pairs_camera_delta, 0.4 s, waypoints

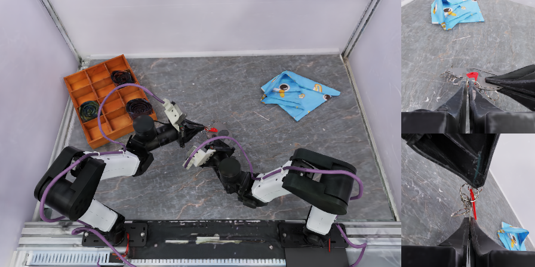R 41 15 944, -43 -73 54, 54 -68 -49, 2. L -1 -22 930, 89 -39 25, 46 73 -50, 2. Camera 955, -4 -49 -87

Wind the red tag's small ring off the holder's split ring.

R: position x=+8 y=+0 z=+10 rotation rx=+2.2 ry=+6.3 rz=-0.9 grip=-2 | L: position x=-6 y=-18 z=-6 rotation rx=-2.2 ry=-8.1 rz=+3.3 grip=-2
